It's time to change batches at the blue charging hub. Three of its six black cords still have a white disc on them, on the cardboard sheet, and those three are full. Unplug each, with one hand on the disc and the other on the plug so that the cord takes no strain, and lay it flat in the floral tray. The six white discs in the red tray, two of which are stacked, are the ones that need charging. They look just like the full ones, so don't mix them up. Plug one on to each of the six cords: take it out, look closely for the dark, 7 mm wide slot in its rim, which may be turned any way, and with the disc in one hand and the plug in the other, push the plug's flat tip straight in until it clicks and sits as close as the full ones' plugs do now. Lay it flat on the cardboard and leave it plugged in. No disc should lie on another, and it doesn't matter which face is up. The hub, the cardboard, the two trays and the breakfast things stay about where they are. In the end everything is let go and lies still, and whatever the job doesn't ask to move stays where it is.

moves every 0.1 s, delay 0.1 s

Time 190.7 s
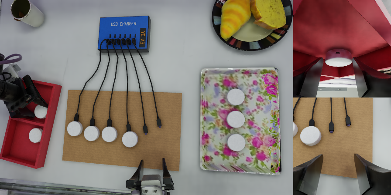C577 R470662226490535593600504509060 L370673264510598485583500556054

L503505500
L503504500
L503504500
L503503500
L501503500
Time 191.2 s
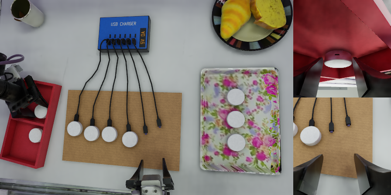C577 R470662226490535593600504509060 L371674264510598484584500555054

L500502500
L499502500
hold
hold
hold
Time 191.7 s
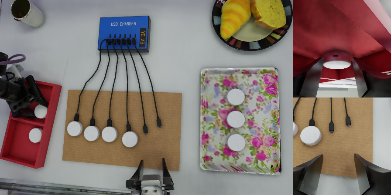C577 R470662226490535593600504509060 L371674264509598485584501555054

hold
hold
L500501498499500500479
L500501498499500499479
L500501498499500499485
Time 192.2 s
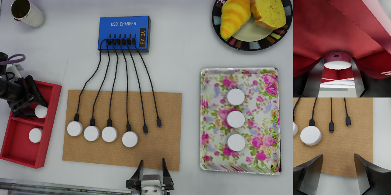C577 R470662226490535593600504509060 L371674264509598485583501555049

L500501498499500499486
L500501498499500499486
L500500498499500499486
L499495499501500500490
L497490500503500500490
L496479503507500501490
L495468505510500501490
L501459505513500501490
L507452506515500501490
L525457498511502501490
L541465491507504500490
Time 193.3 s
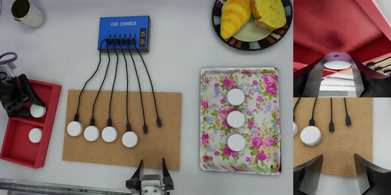C577 R470662226490535593600504509060 L371665266508600495583496555049

L561477482502508500490
L571482476500509499490
L574484472500509499490
L575484472500509499490
L576483471500510499490
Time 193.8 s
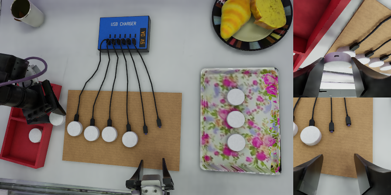C577 R470662226490535593600504509060 L398663256506599491592498540049

L577484471500510499490
L577484471499510499490
L577484474498510499490
L576488475497510499490
L575491473496511500490
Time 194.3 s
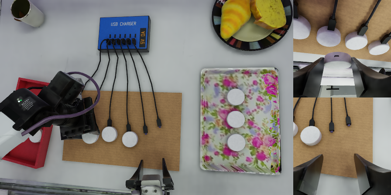C577 R470662226490535593600504509060 L429661243503599489598499521049

L573493472496511500490
L573493474497512500490
L567500478498511499490
L561507481498509498490
L547515485498507499490
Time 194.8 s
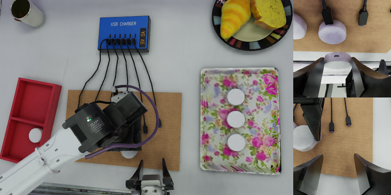C577 R470662226490535593600504509060 L457665233501599486600499501049

L537519490498505500490
R496497501501501504500 L527518491497503499490
R497498501 L517515493497502500490
R499499501 L508505497
L506499501
